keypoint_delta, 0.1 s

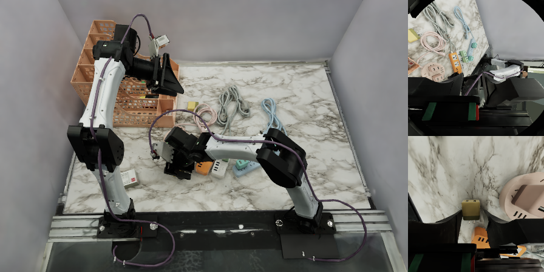R -90 924 383, -52 85 5, 8 -1 100, 54. L -86 637 530, 88 47 11, 47 -78 -41, 51. Camera 948, 0 87 50, 100 0 0

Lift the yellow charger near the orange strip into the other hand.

R500498498499501505498501496 L500500500498503502502496498
